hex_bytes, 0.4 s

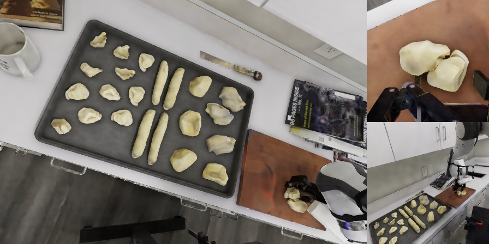R 631 686 -61, -1 100 -2, -78 1 63, 73. Camera 724, 31 93 21, 95 -32 0

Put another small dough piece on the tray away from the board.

8038047FD8008008002AF
